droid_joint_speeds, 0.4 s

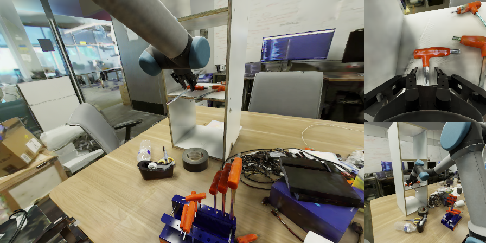R joints -186 -67 97 -155 -79 -2, 738 107 344, 56 14 -82, 3 -99 -14, 36. Camera 123 -280 496, 74 53 -42, 55 -83 -8

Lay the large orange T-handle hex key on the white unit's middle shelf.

[-0.01, -0.10, 0.04, 0.05, 0.01, -0.01, 0.37]
